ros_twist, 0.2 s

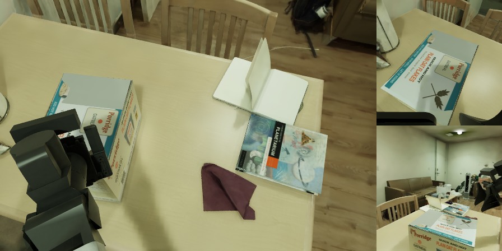R 316 272 276, 67 48 -57, 58 -81 -1, 71. Camera 145 0 814, 50 14 -85, 27 -96 0

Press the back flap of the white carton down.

twist: {linear: {x: 0.000, y: 0.000, z: 0.000}, angular: {x: 0.01, y: 0.01, z: 0.01}}
gripper: {position: 0.071}
